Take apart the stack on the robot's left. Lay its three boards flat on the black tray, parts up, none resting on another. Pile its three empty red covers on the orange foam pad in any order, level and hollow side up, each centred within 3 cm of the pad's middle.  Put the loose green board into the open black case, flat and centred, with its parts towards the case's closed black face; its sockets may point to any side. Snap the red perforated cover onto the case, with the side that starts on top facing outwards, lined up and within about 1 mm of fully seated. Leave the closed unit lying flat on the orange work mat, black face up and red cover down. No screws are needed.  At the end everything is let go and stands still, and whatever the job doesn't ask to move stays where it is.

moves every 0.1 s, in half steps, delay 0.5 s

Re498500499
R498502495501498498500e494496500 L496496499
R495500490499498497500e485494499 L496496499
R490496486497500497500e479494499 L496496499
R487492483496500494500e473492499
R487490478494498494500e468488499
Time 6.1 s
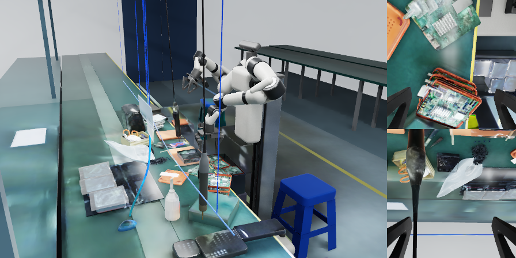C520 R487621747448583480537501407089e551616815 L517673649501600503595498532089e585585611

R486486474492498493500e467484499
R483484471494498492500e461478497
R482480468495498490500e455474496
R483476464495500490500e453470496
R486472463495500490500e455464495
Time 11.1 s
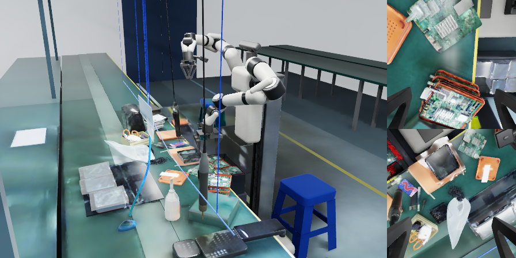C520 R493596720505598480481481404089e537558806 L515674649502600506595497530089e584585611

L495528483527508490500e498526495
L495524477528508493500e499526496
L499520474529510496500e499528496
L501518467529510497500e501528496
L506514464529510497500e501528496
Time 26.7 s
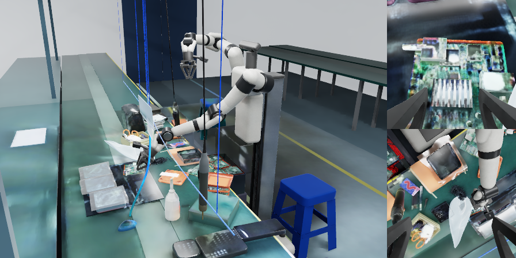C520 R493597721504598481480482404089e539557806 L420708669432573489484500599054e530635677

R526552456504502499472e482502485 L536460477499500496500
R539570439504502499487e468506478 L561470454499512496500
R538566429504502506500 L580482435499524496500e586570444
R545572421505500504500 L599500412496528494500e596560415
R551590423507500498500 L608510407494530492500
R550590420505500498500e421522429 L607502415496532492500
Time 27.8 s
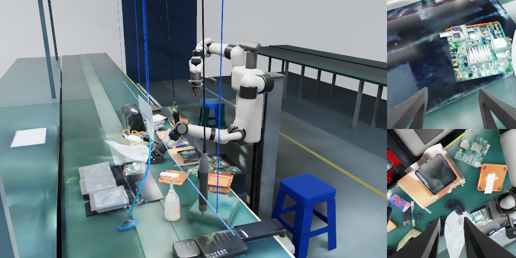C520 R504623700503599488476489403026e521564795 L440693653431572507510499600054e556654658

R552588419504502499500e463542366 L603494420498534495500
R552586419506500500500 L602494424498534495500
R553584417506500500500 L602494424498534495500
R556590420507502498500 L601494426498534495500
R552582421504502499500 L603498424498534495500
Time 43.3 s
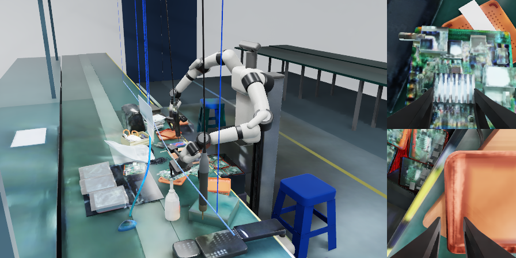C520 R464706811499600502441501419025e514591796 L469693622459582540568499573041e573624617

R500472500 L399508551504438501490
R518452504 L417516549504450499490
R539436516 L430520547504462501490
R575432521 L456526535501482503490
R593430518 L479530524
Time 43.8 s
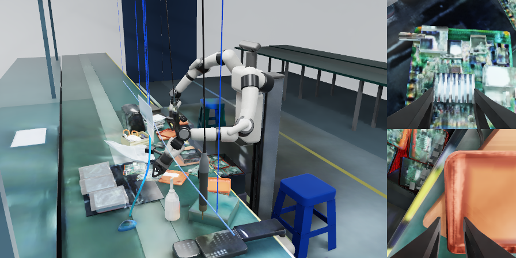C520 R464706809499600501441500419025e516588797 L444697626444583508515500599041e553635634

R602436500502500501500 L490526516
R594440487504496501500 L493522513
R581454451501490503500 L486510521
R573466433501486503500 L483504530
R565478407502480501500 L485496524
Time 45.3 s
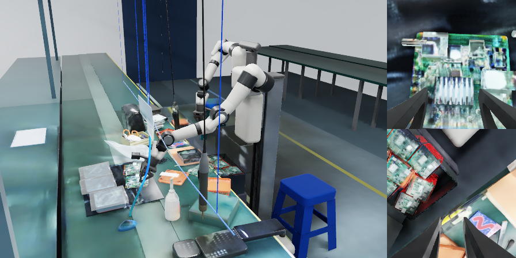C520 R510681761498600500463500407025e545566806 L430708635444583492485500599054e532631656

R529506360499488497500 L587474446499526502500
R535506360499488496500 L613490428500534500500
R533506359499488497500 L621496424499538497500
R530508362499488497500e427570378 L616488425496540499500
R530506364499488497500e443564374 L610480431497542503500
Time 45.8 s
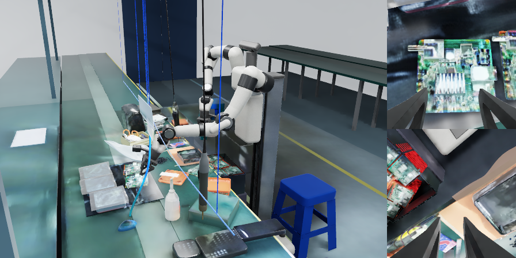C520 R515683730497600501470500405025e523576797 L433696635442581498493498600054e543637648

R528504361500488500500 L611480433499542504500
R531504360498490499500 L615486433499542502500
R533504361499490497500 L614484430497540501500
R530502362499490497500 L611482438498542499500e585440465
R530502364499490497500 L613484440498542499500e573440475
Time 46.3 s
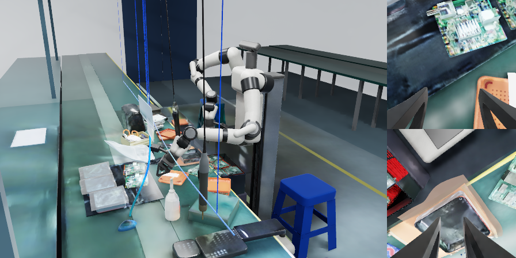C520 R520684699499600501476501403025e503592775 L457692622443580517524497597054e568637626

R534504370499490497500 L613488445500542500500
R530512375499490497500 L612490447500542500500
R526518380499492497500 L609492439499538497500
R517524398 L589494453501532498500
R513526411 L573494462500526500500
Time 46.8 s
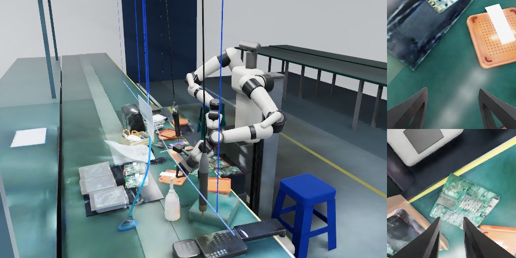C520 R524686663498600501481501402025e500607743 L486684604450577539562499579054e592621612

R511520434 L550494478500518500500
R509512450 L536496481501512498500
R510500472 L515496493500508500500
R506496483 L503498497
R503496491 L497498503
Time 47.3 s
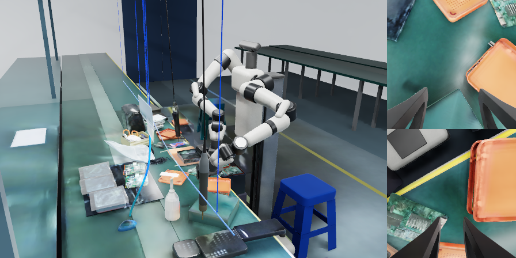C520 R526692639499600502484502401025e506613722 L508681593463576553582500557054e600610609

R503494491 L497496503
R503494492 L497496503
R503494492
R502496494
R501498496
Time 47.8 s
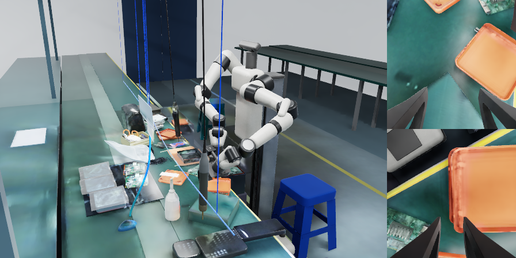C520 R527695632499600502485502401025e511616715 L515681590468576556586499551054e601609609

hold
hold
hold
hold
R500510500
R502522501500498500500
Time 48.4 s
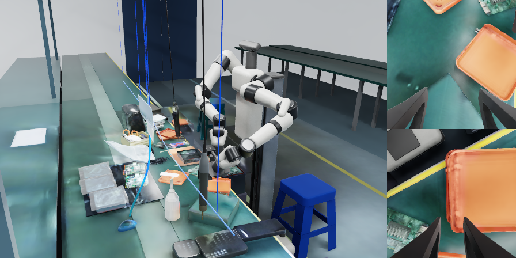C520 R527694631499600501486501401025e511616715 L515680590467576556586499551054e601609609

R504534501
R508540503502496501500
R507538505
R506530502
R504520499
R506514502
R506508502
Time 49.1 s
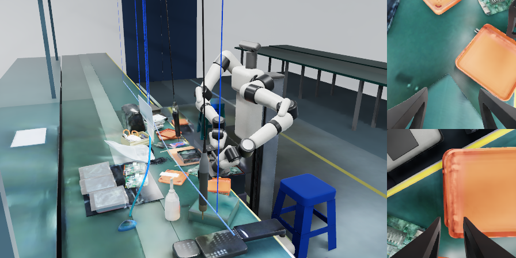C520 R527698631499600501486501401025e512618715 L515680590468576556586499551054e601609609

R504504501
R501504503499500502475
R501502503499500502475
R501504503500500500489
R502504505
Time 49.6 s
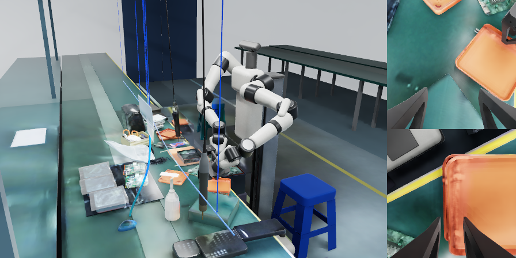C520 R527704631499600501487501401025e514620714 L515680590468576556586499551054e601609609

R501502504
R501502504
R499504504
hold
R499490502
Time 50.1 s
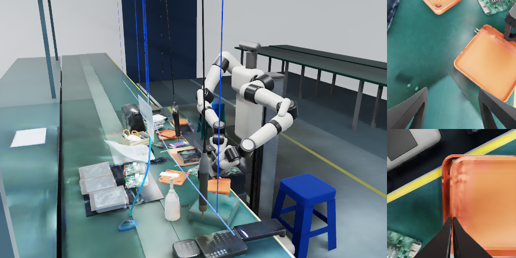C520 R527704631499600501487501401002e514620714 L515680590468576556586499551054e601609609

R499478502
R500460500
R490452505
R485458507
R485470507
R487488508
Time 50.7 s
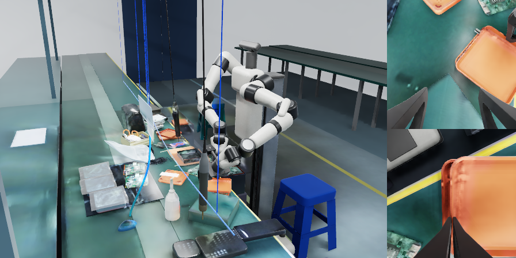C520 R529703630499600500488499401002e514620714 L515680590468576556586499551054e601609609

R487496506
R489500507
R489500507
R489500507
R491500507
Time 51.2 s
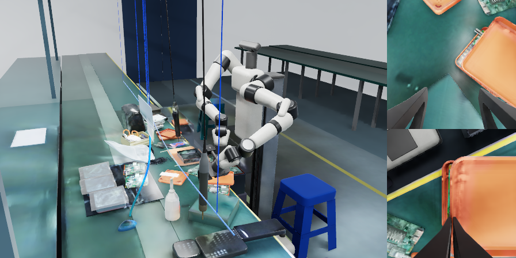C520 R531693629499600499490499401002e512616714 L515680590468576556586499551054e601609609

R492500504
R497500501
hold
hold
hold
R497500514
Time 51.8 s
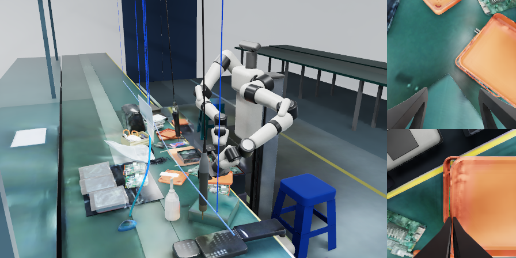C520 R529693630499600500488500401002e511616715 L515680590468576556586499551054e601609609

R498500529
R494500557502504501498
R491500578501506503498
R488504610501506503498
R485504631502508501498
R482504644502510501498
R482502646502510501498
R483500649502510501498
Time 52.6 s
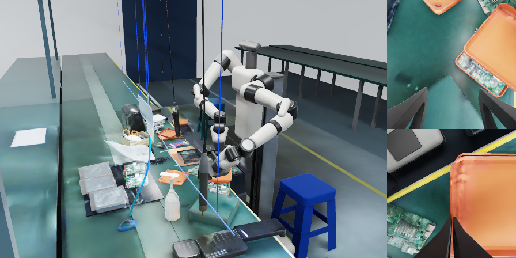C520 R529691639500600500486500401002e507614724 L515680590468576556586499551054e601609609

R481500648499512502498
R479500648499512502498
R480498646501512503498
R480494644501510503498
R487494644499508502498
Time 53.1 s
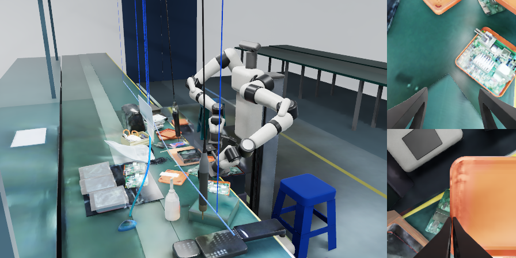C520 R528691670500600501480501402002e500608747 L515680590468576556586499551054e601609609

R484494645499510502498
R484494645499510502498
R485492643499510502498
R487492644499510502498
R483494643499510502498
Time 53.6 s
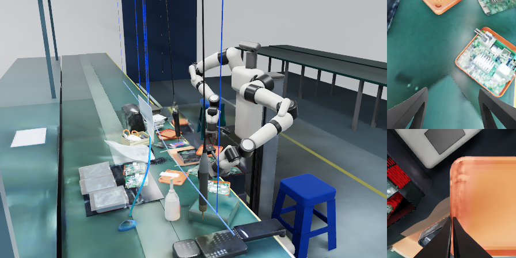C520 R524690711500600501470501405002e508591781 L515680590468576556586499551054e601609609

R478496645501510503498
R474496637501508503498
R474498631501506503498
R467500635
R462502637500504500498
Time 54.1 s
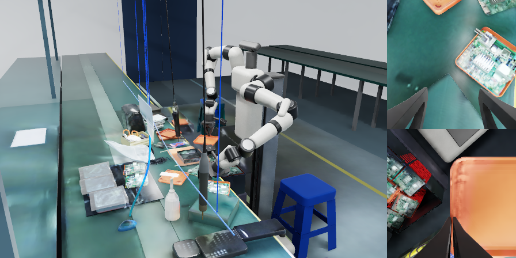C520 R522689743501600501464501407002e528573801 L515680590468576556586499551054e601609609

R447504636
R440506627
R437512611501496498498 L504508508500506500505
R433518593499492496498 L507516517498514499505
R412520551497490497498e422540493 L512530532496526499500
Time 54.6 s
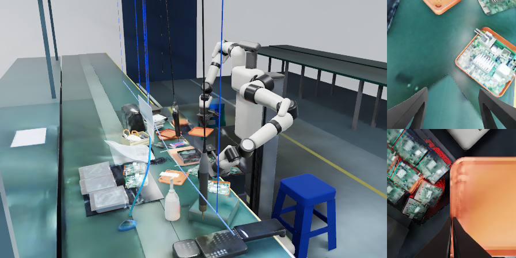C520 R514689782501600501458501409002e548565808 L515680590468576556586499551054e601609609

R404522531499492497498e420550493 L514538543494534500500
R412532513498496493498 L518550555492544499500
R418538511500498489498 L522558563490550499500
R402530478495496496498 L515550560492546499500
R409528459494494498498 L513542552494540498500
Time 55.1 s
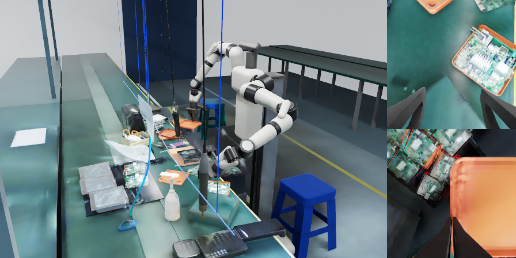C520 R491689811496600502457500410002e539569806 L516683594474578557591500541059e601612610

R447526470496494494498 L507528534496528501500e480504501
R471524481498496493498 L503518522496518501500e482490496
R491518484498496495498 L500506500496508501500
R500514483499494497498 L493496489
R505512485499494497498 L496498492
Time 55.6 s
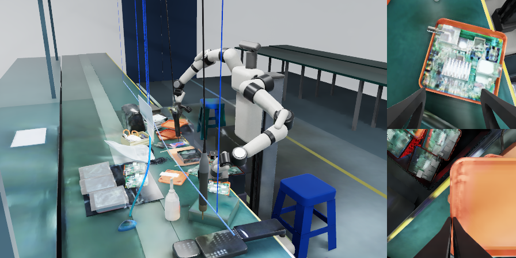C520 R467692816496600503456501410002e523579802 L522696607497582557600500505059e599621612

R505510487
R505510485
R505510485
R502508488
R503506492
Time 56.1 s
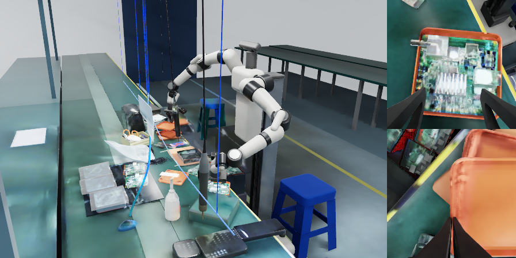C520 R461693815498600502457501410002e516585798 L523699612504583556600500493059e596621612

R503504497
hold
hold
hold
hold
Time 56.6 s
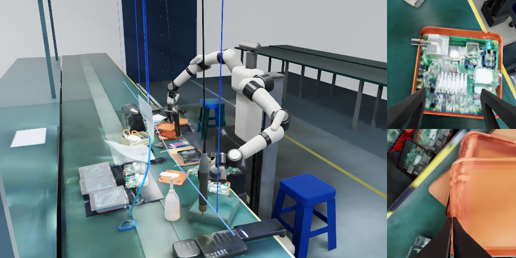C520 R460694813498600501458500409002e516586798 L523700612504583556600500493059e596622612

R500512500 L499510502
R500524500 L499520504500502500500
R500530500 L500530506
R494526500 L497534508500504500500e479514505
R489520500 L497532508e477506505
R491520501 L490522503
R492510499 L489514500
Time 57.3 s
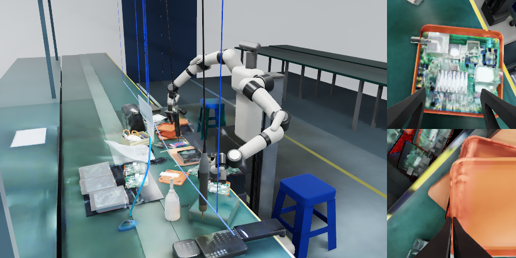C520 R462696813499600501459501409002e516586797 L523701612504583555600500493059e595622612

R492502499 L495512502
R491498501499502502524 L497506501
R491498501499502502524 Le495492496
R494498500500502500518 Le495490496
R496498501 L496498499
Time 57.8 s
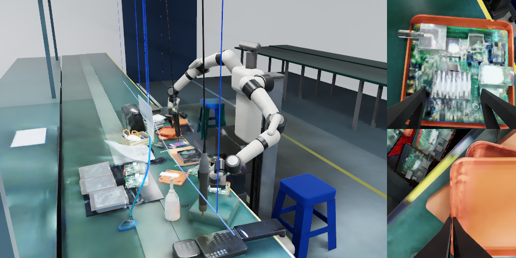C520 R462702813500600501459501409002e514591796 L523708612506584555599499490059e591626614

R496498499
hold
hold
L500500500500500500460
L499500502500500500460
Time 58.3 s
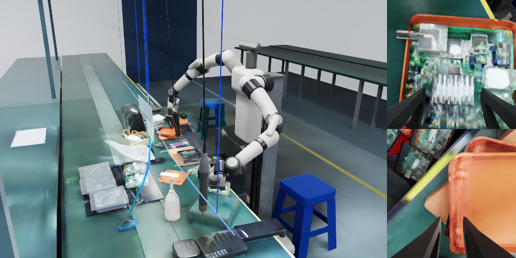C520 R461702813499600501459501409024e513592796 L523709613506583555599499490059e590626614

L500500500500500500460
L500498500500500500460
L500500500500500500460
L499500502500500500460
hold
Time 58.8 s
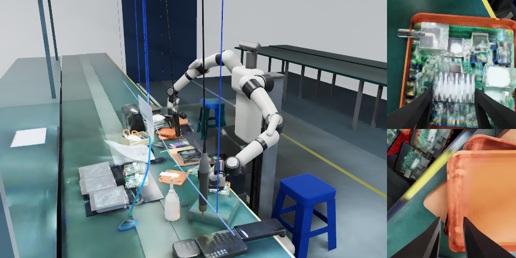C520 R461702813499600501458501409025e513592796 L523709613506583555600500490041e590626614

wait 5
L500486500
L500472500
L494446498500496500490
L493432495500492500490
L465448490500474500490
L440474485498454499490
L412488492500440500490e491488497
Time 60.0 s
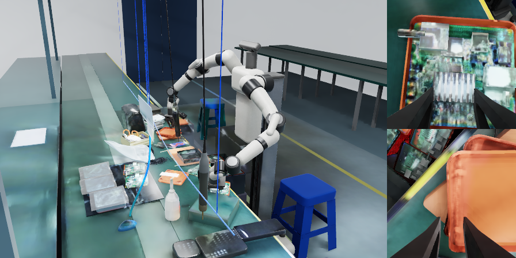C520 R461702813499600501458501409025e513592795 L523708613506583555599500490041e591624613

L401492492500432500490e485498501
L390490486499428502490
L388490494501430504490
L389492494501432503490
L391492497501432503490
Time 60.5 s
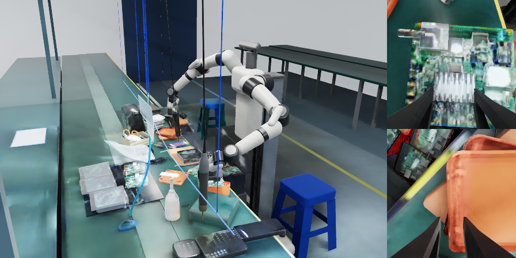C520 R461702813499600501458501409025e513592795 L512698611490584554598498521041e592616610

R500486500 L388492498503430503490
R499472502 L387490500502430505490
R521454501 L388494498503430503490
R542444508 L388492494503430503490
R576440525505504504500 L388490498503432503490
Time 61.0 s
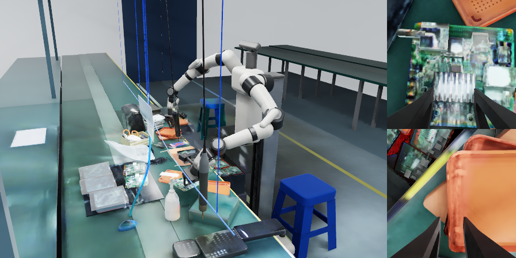C520 R461702813499600501458501409025e514590796 L485698605460585534564499577041e584622614

R597438526504504506500 L390490503503434503490
R612446502 L407502509503446503490
R603450490503504503500 L422512517503458503490
R588458455 L453530517504478501490
R578466437502502505500 L474536518501494503490
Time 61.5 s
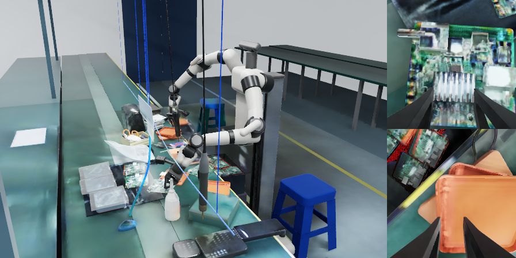C520 R467696807501600499461499408025e519583799 L462699601448585505512501599041e567633624

R569476408501498504500 L487532512
R561484394 L494528511
R555490382501498504500 L488514515
R550492378499498502500 L484506522
R542496381499498502500 L486500516
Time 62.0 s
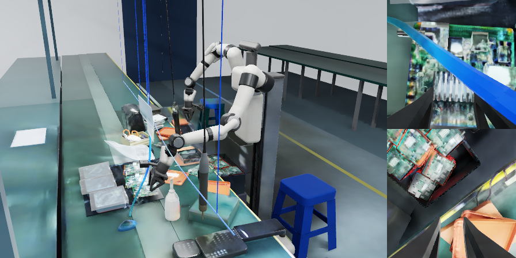C520 R493685800502600500462501407025e540567807 L446703601449585486474500597041e543633641

R534500387501496503500 L494498504
R531506377500494500500 L497496497500498500515
R531508373498494499500 L496496499502498501515
R531512371499494497500 L496496499499500502514
R531512367499492497500 L495498502
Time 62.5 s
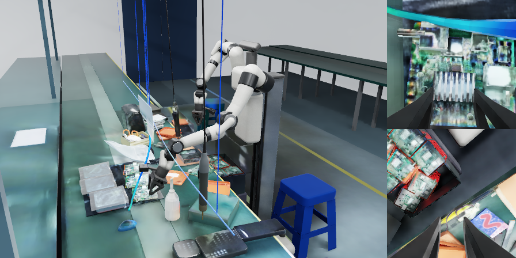C520 R508683770500600501465501406025e547565808 L445709604449585486474500597041e539632644

R526510363498492499500 L500486500
R530510362497492497500 L506478500
R532512363497492497500 L520460497503504499500
R532512363499492497500 L535452491501506498500
R531514367499494497500 L571460481500526500500
